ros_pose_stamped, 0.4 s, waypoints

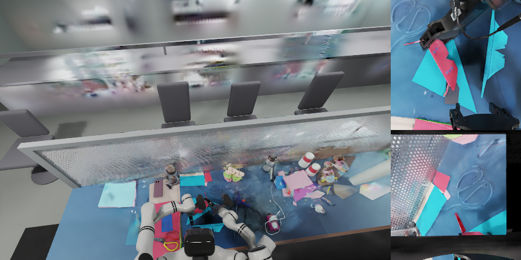R 403 -76 40, 54 35 -76, -57 -52 -64, 55. L 292 54 75, 0 0 -100, -98 -19 0, 65. Camera -44 3 1375, 67 -1 -74, -4 -100 -3
right_pose: {position: {x: 0.4032, y: -0.0759, z: 0.0397}, orientation: {x: -0.851, y: 0.397, z: -0.184, w: 0.290}}
right_gripper: {position: 0.0551}
left_pose: {position: {x: 0.2916, y: 0.0539, z: 0.0751}, orientation: {x: 0.771, y: -0.637, z: -0.002, w: 0.001}}
left_gripper: {position: 0.0651}

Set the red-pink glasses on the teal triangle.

right_pose: {position: {x: 0.4048, y: -0.0777, z: 0.0398}, orientation: {x: -0.851, y: 0.397, z: -0.187, w: 0.289}}
right_gripper: {position: 0.0488}
left_pose: {position: {x: 0.2914, y: 0.0542, z: 0.0750}, orientation: {x: 0.771, y: -0.637, z: -0.001, w: 0.001}}
